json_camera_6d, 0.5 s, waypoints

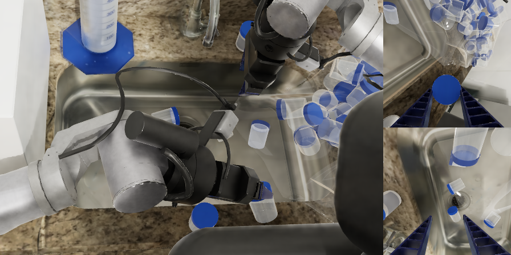R 104 -95 916, -15 35 92, -6 93 -36, 56. L 110 109 758, 69 21 69, 70 3 -71, 45. Camera 954, 17 -44 -88
{"right": {"position": [0.104, -0.095, 0.916], "rotation": [0.986, 0.114, 0.121, -0.063, 0.930, -0.362], "gripper": 0.056}, "left": {"position": [0.110, 0.109, 0.758], "rotation": [0.168, -0.977, 0.128, 0.703, 0.028, -0.711], "gripper": 0.045}}

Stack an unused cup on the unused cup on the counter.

{"right": {"position": [0.069, -0.026, 0.988], "rotation": [0.619, 0.745, -0.248, -0.783, 0.609, -0.124], "gripper": 0.055}, "left": {"position": [0.112, 0.133, 0.760], "rotation": [0.710, -0.541, -0.451, 0.265, 0.799, -0.540], "gripper": 0.032}}
